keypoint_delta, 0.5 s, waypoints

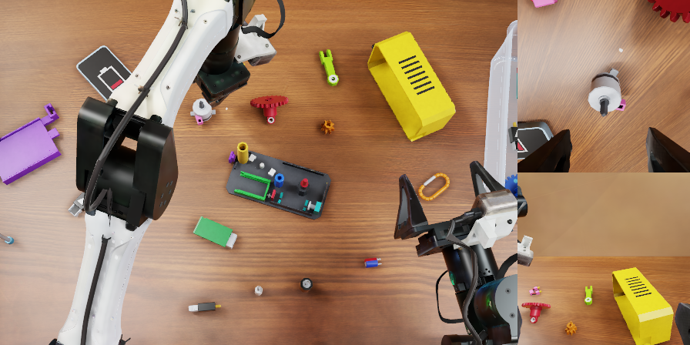R 243 704 227, -22 0 98, 97 9 22, 95. L -70 819 407, -16 99 -4, 56 5 -83, 45. Camera 906, 1 95 31, 100 -1 0

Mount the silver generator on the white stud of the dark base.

R500500500 L501511502496500497493498505
